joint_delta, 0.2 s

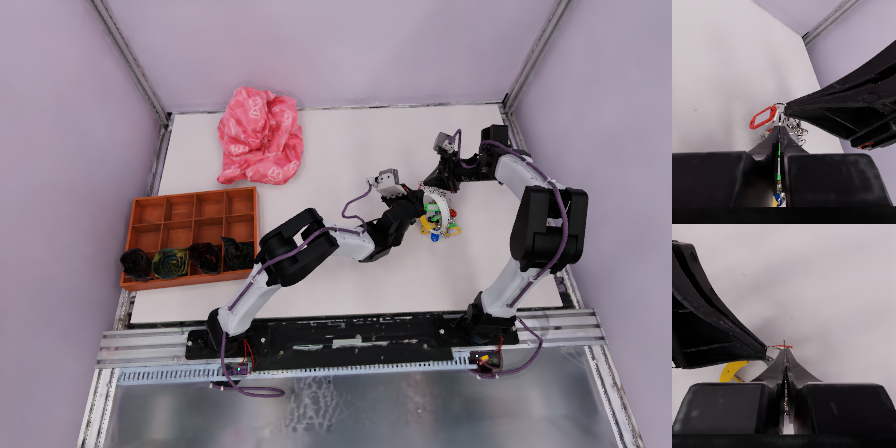R joints -7 101 68 -33 -58 -64, 382 -223 110, 31 82 -48, 94 -35 1, 2. L joints -62 132 79 45 -36 -49, 357 -199 96, 90 -42 -12, -23 -68 69, 2. Camera -177 47 947, 47 -2 -89, -5 -100 0

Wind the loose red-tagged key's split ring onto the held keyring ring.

R501499499490499501498 L500502500504494500498
